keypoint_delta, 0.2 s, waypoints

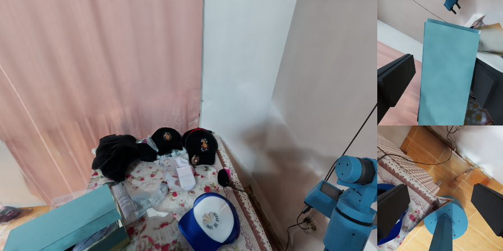R 422 585 331, 0 97 26, 73 17 -66, 72. L -534 612 210, 88 -8 46, 27 89 -37, 55. Base. Camera 804, -1 54 84, 100 1 0

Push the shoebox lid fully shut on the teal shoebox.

R500500501499501499499501499 L503515495501506500499498504 B500500500
